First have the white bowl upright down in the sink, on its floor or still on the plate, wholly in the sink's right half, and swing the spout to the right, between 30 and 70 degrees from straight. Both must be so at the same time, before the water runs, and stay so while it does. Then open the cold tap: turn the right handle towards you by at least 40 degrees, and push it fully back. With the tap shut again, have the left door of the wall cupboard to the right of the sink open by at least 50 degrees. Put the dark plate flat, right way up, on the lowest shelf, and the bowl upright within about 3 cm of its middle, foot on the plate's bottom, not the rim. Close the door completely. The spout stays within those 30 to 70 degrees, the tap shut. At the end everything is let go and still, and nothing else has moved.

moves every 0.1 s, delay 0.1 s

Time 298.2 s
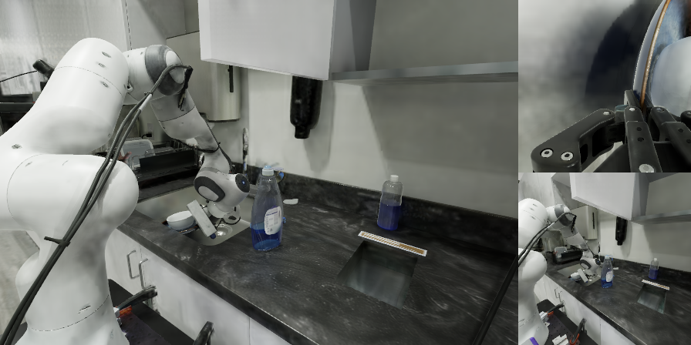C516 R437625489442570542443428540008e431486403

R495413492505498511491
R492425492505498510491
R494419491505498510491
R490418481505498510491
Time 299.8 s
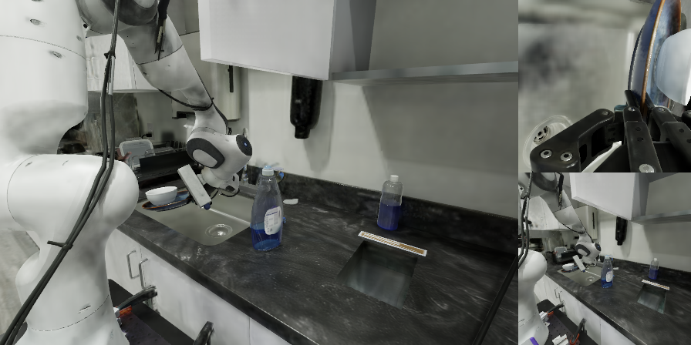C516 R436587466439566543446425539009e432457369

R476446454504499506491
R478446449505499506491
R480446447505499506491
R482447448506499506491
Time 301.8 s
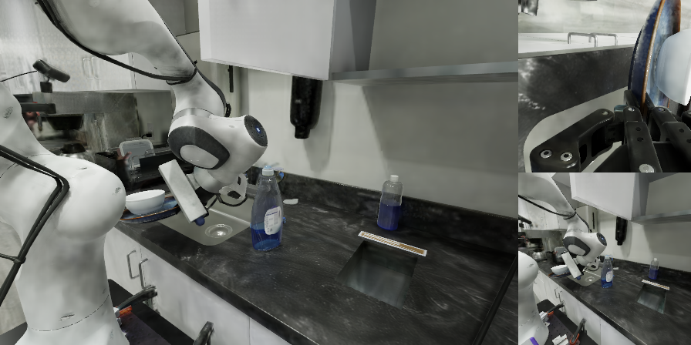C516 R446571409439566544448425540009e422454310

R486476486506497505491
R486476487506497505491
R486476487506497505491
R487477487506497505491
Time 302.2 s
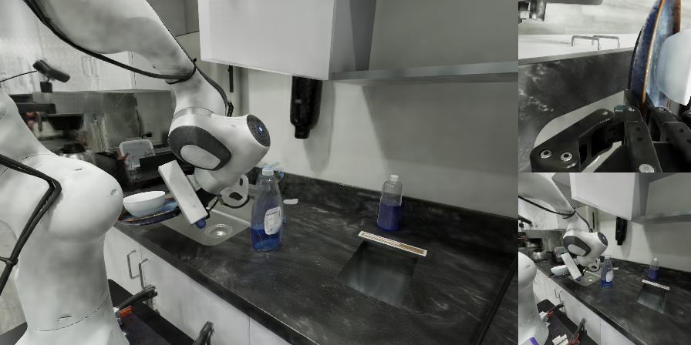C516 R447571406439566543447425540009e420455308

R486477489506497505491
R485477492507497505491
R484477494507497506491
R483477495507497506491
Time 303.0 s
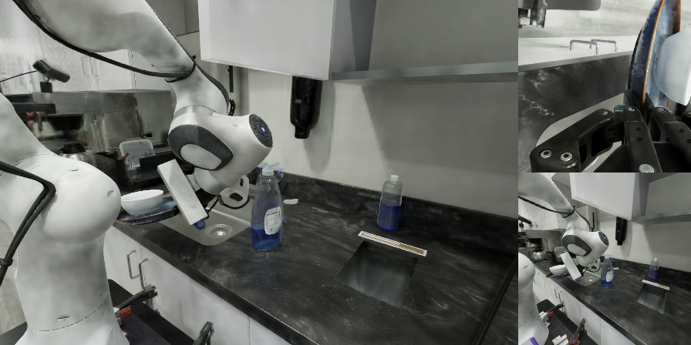C516 R446569403437564544449424539009e418456306

R490487499504498502491
R494493500503499501491e494502497
R497498500
hold
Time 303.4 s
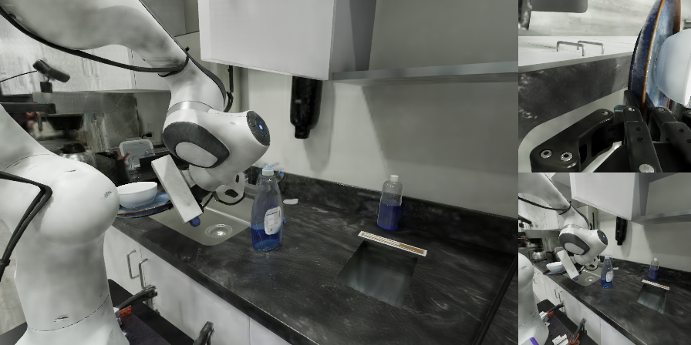C516 R443565402435561546450421535009e414458302

R501503501
R501502502
R501502502
R502502502
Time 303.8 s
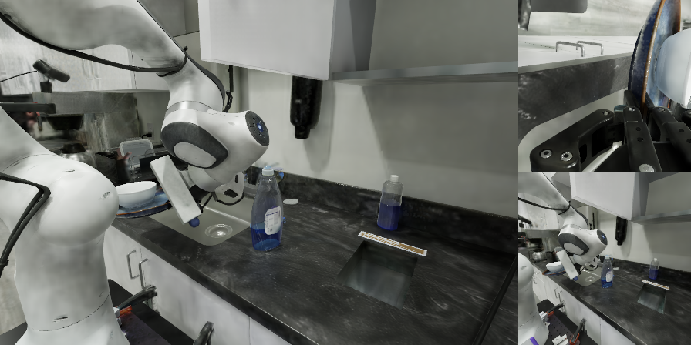C516 R443565402435561546450421534009e414458302

R502502502
R502501502
R502500502
R503500502
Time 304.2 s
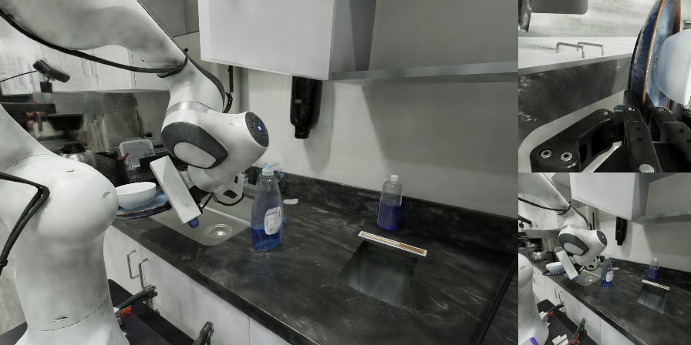C516 R443565402435561546450421535009e414457303

R503499502
R503499501
R502499501
hold
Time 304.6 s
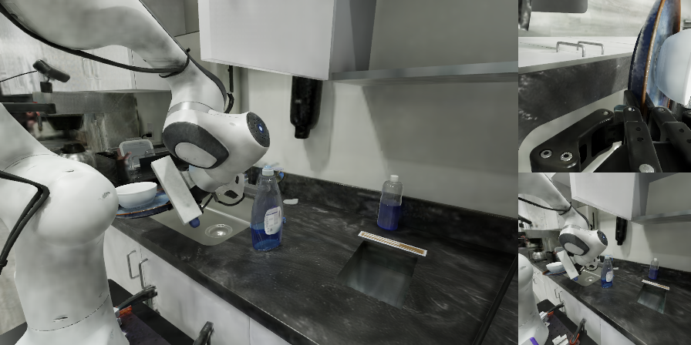C516 R443565403435561546450421535009e414457304

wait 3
Re509504489
Re517509477
Re524515465
Re527521457
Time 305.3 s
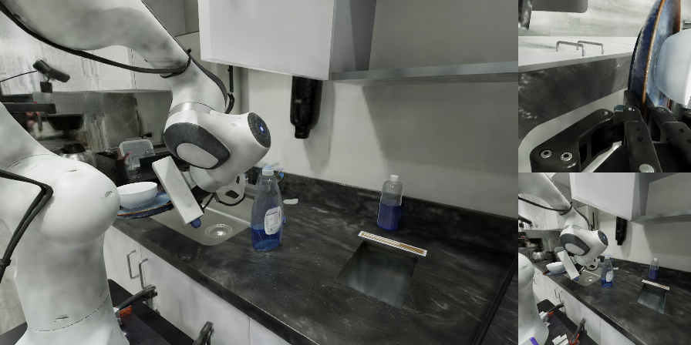C516 R444566403435561545450421534009e416458302

R498497501e526526453
R497495502e524530451
R496495502e523533452
R495497502e523534455
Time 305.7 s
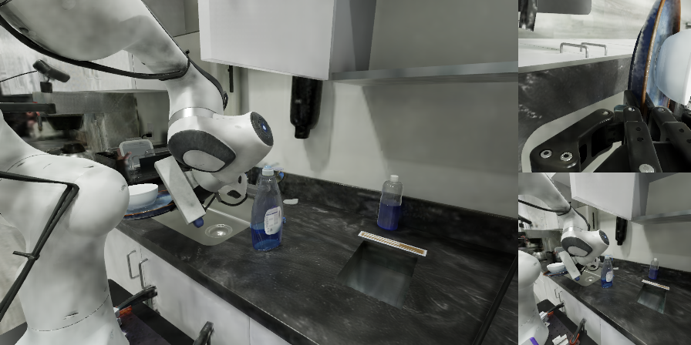C516 R445566402435562544450421536009e424463291

R496499502e524535459
R497500502e525535464
Re525535468
R502501501e525535472
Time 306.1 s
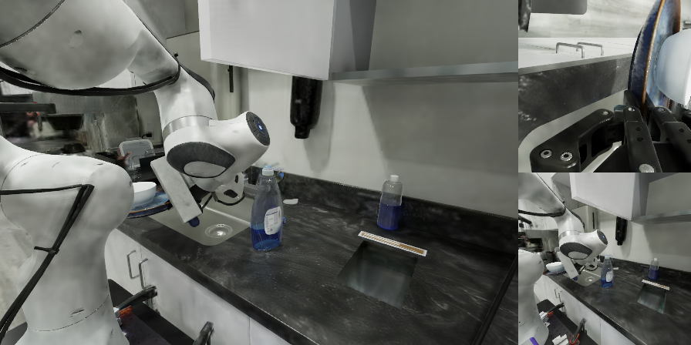C516 R443565402435561545450421535009e430474279

R504501501e524535474
R504501501e524537476
R504500501e523539477
R503500501e522541478
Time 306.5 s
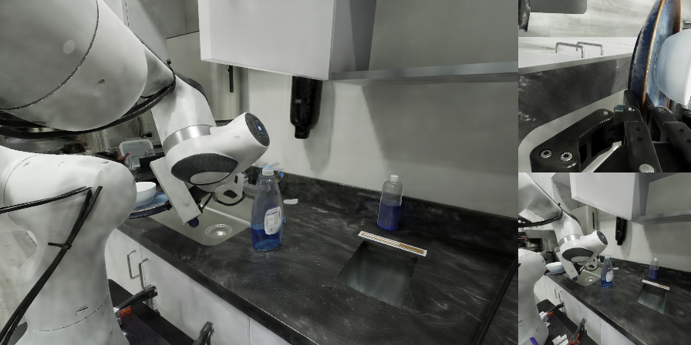C516 R443565403435561546450421535009e436484271

R503499501e520543479
R503499500e519545481
R503498500e518546483
R502498499
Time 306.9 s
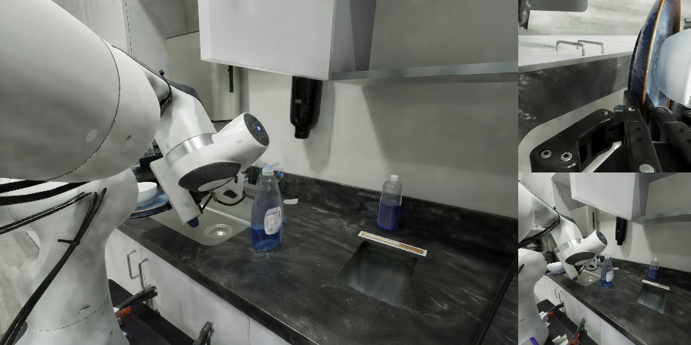C516 R443565403436561546450421535009e441496265

R501499498
R501500497
R502503497
R502505497
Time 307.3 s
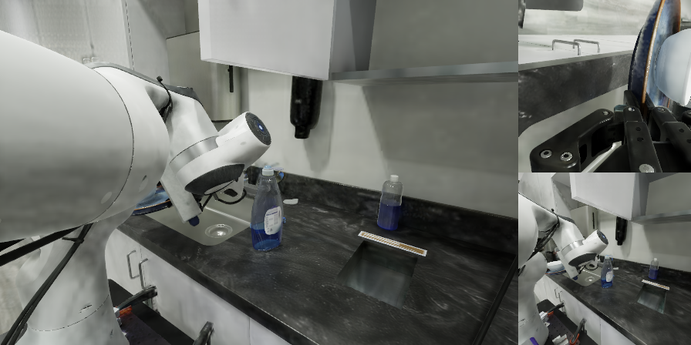C516 R443564403435560547451420534009e443504262

R501505498
R501504499
R500503500
R500502500
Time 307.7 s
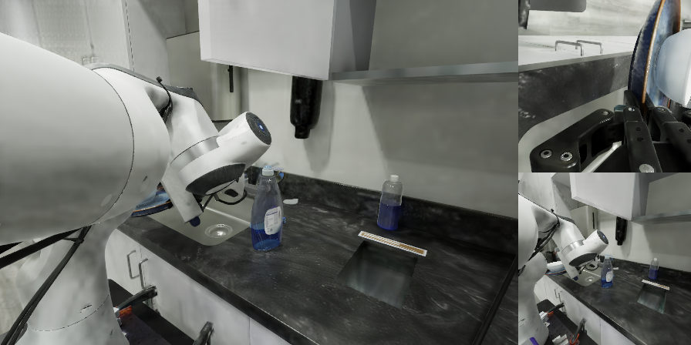C516 R443564403435561546450420534009e443504262

R500502500
R510504489500501501491
R520506478501502502491
R526507471501503502491
R531506465503504501491
R532506463504505501491
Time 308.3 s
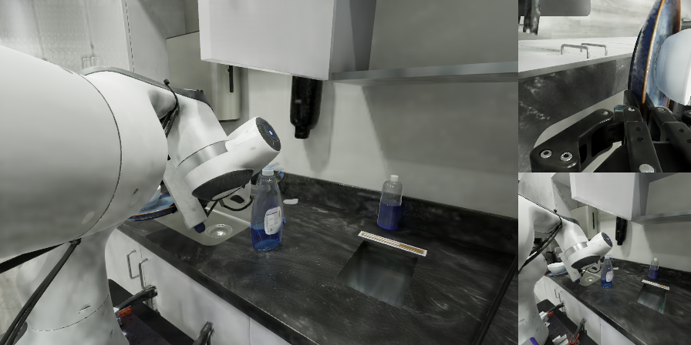C516 R447566399434560546453420537009e441504261

R529505465505504501491
R528504465505504501491e467511493
R528504465506503502491e472511494
R526503468506502502491
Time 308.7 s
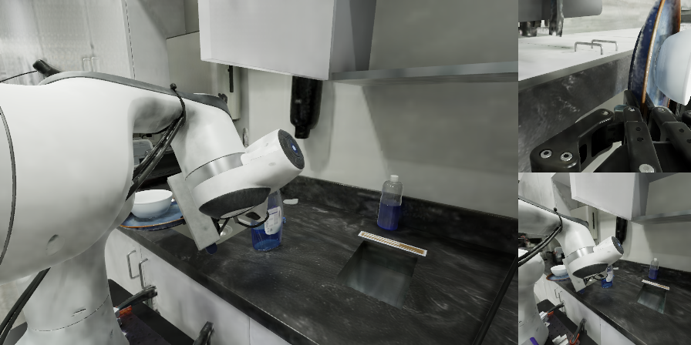C516 R458569388436558550457419539009e431506259

R527501467506503502491
R528500466506503502491
R526500467506503501491
R527499466506503501491
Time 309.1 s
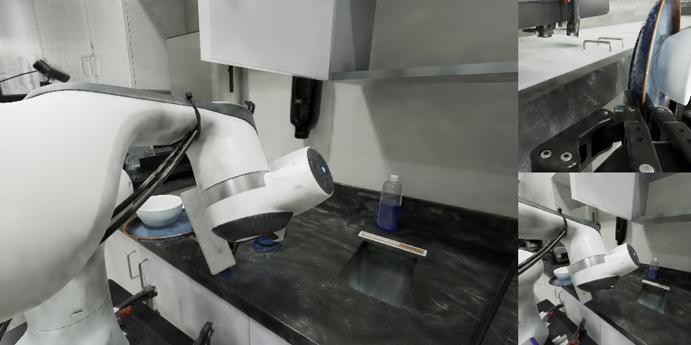C516 R466571378437555554461417539009e427507258

R528499465506504501491
R526498468505504501491
R528495468505505501491
R530492468506506501491
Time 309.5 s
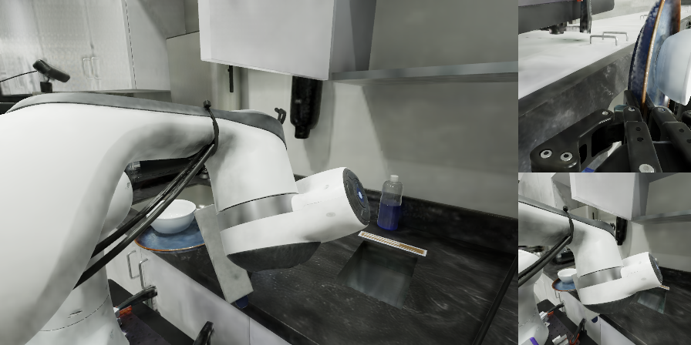C516 R475572369438552559464415539009e425508258

R526490474506505501491
R528485475506506501491
R531480476506508501491
R525478482507506501491
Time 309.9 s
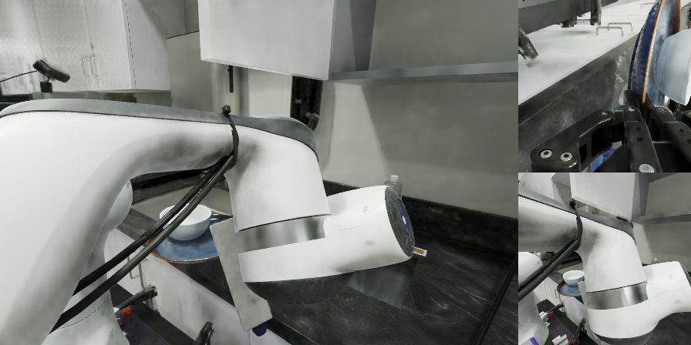C516 R485573361442551563468414541009e425509257

R528473483507508501491
R530469485507510501491
R526470488507509501491
R531462489506511500491
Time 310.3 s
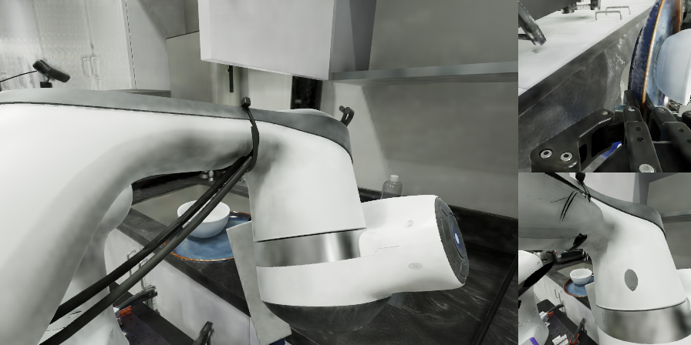C516 R493570356446550568472413541009e424509257

R536455490505514500491
R542445492505517500491
R547439493505520500491
R549437495505521500491
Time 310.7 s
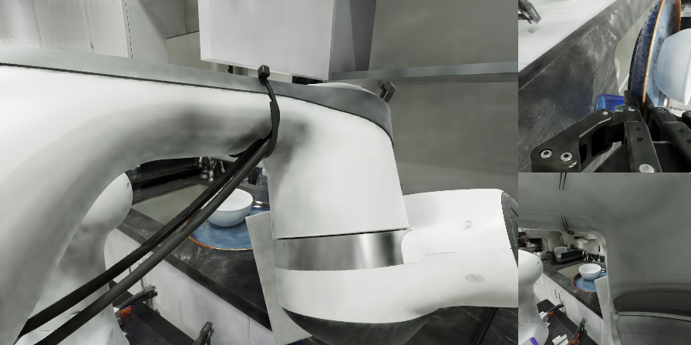C516 R504561352456547576478412542009e424509257

R548436495504521500491
R546435495504520500491
R545433494504519499491
R543432493503518499491
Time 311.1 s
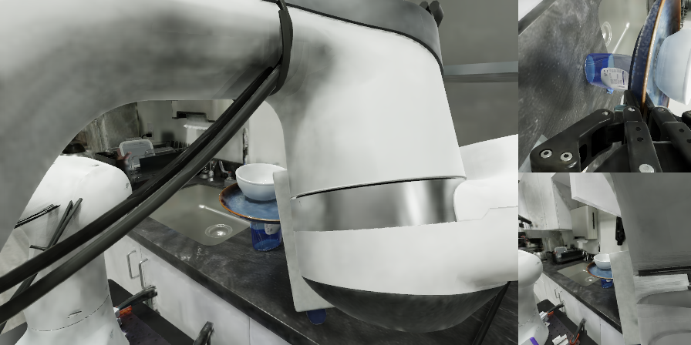C516 R518547350470545584488411543009e424507258

R542431492503517499491
R540430492503516498491
R539429491502515498491
R538428491501513498491
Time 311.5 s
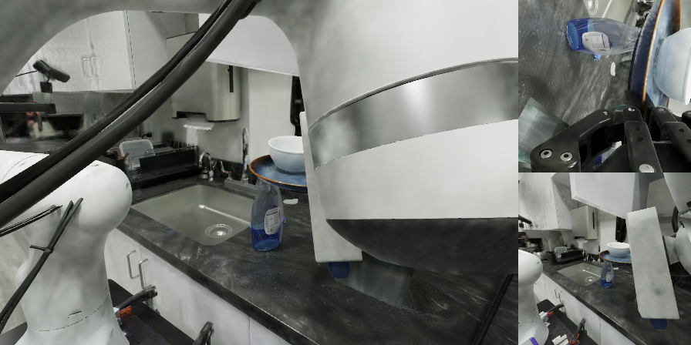C516 R530532346484543589495410542009e424505259

R538427491501512498491
R539426493500511498491
R539426494500510498491
R539425494499510498491
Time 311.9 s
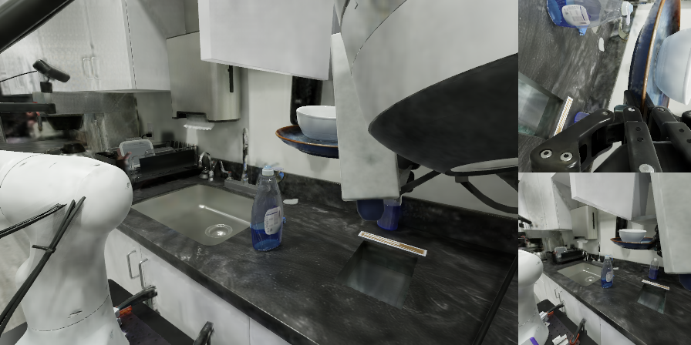C516 R539516341494541591500409541009e425502260

R539423494499510498491
R538422494499510498491
R536420494499509497491
R535420494499509497491
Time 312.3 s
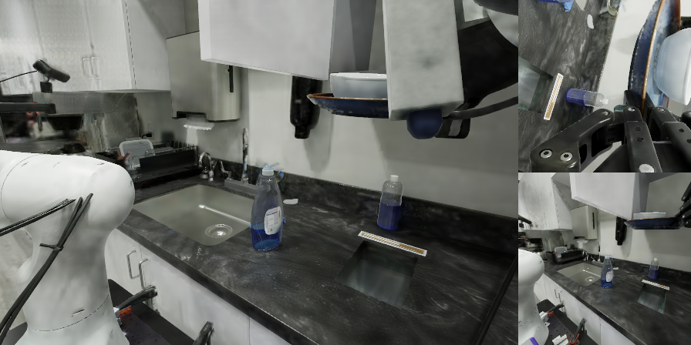C516 R550500337503541591505409541009e430497262

R534419495499509497491
R533418496499508497491
R532417497499508497491
R522433502499505497491
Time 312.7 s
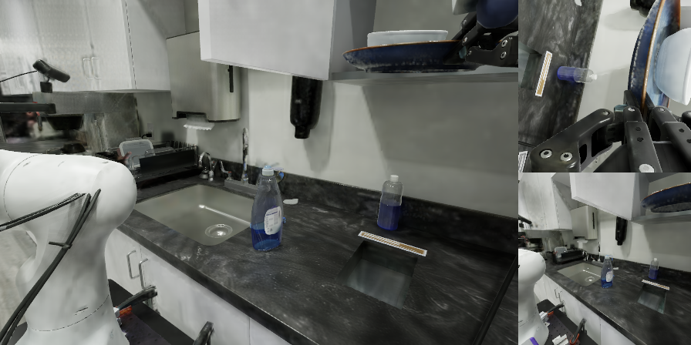C516 R559484332512540591509409539009e436492266

R520437505498505497491
R518439507498504497491
R520438506499505497491
R522436506499505496491
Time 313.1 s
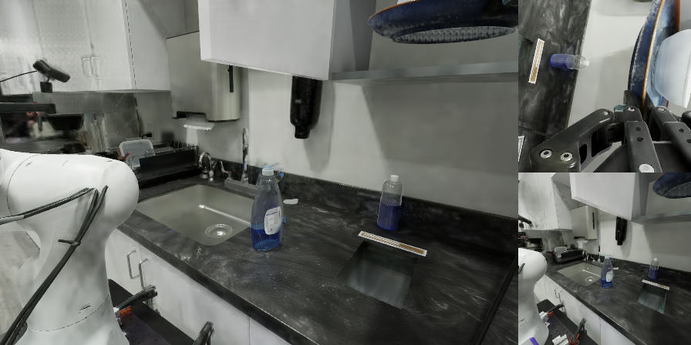C516 R566473329516541590512409539009e442488269

R516446509499504496491
R510455511498502496491
R504463513498501496491
R501467513498501496491
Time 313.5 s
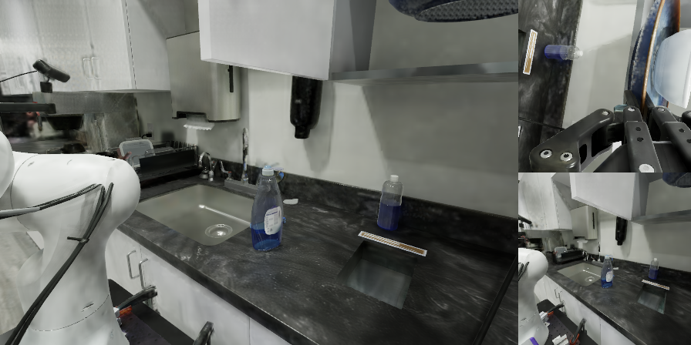C516 R570466328519541589514409539009e447486272

R500468513499501495491
R499468514499501495491
R499472513499500495491
R500479512498500496491
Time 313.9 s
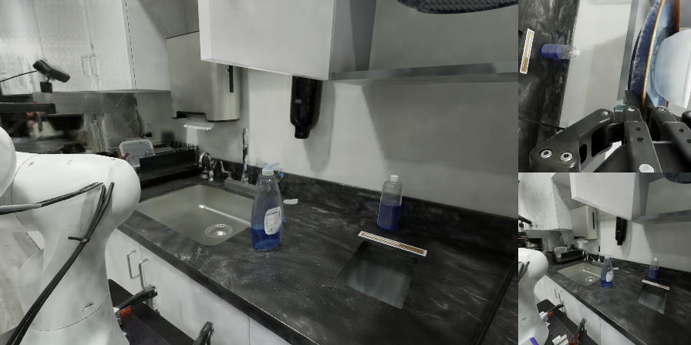C516 R570463328519540590513409538009e447485273

R501489508498500497491
R502497503
R502502498
R501504496
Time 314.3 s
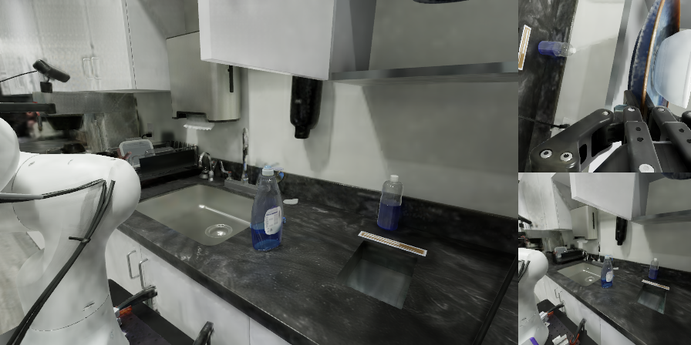C516 R570457332521542588511409541009e448480277

R501504495
R501503497
R500502498
hold
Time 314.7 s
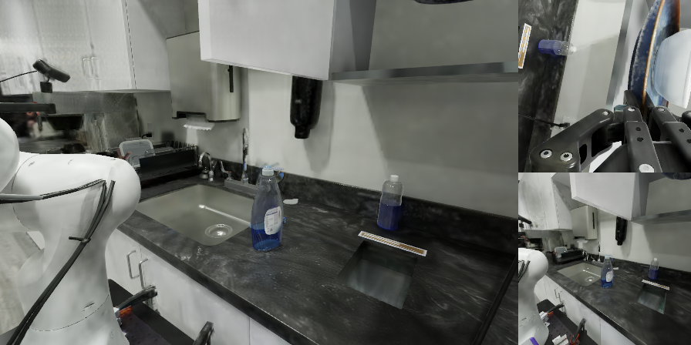C516 R570458331521542588510409541009e448481277

hold
R499500502
R499500503
R499500503
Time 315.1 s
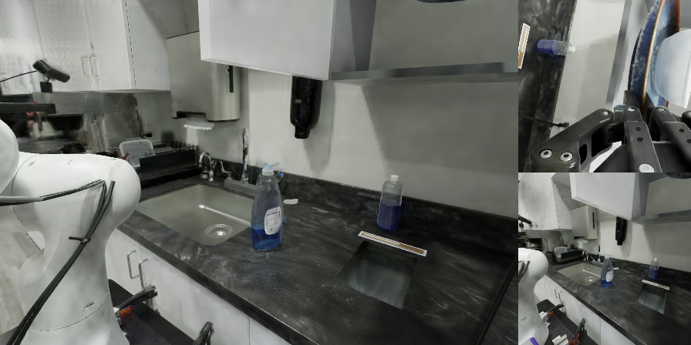C516 R570458330521541589510409540009e448482276

R505501517500501500491
R510502530
R510502530
R512503536500502501491
R514504538500503501491
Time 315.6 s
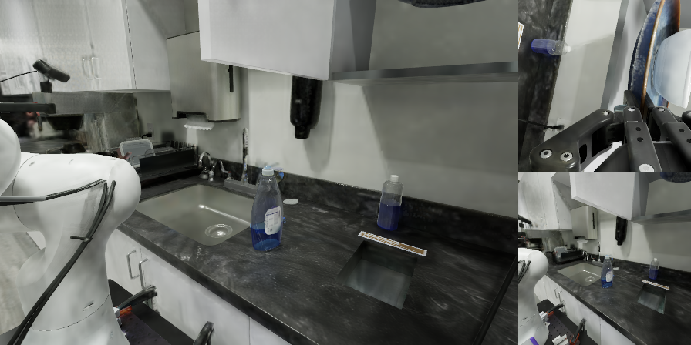C516 R573459337521540589509408539009e449481277

R511503529499504501491
R512503532499504502491
R513503535499505502491
R511502528499504503491
